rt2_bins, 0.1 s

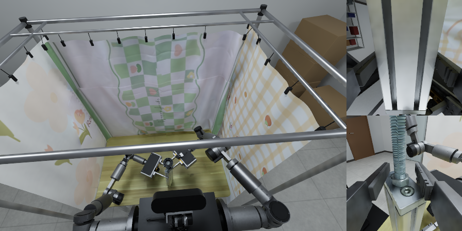R 304 42 329, -54 84 -12, 84 54 0, 34. L 306 34 231, -47 -88 -1, 88 -47 -1, 61. Camera -45 10 1294, 62 -3 -79, -8 -100 -2

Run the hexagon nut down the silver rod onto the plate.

0 128 128 128 128 128 128 159 128 128 128 128 128 128 200
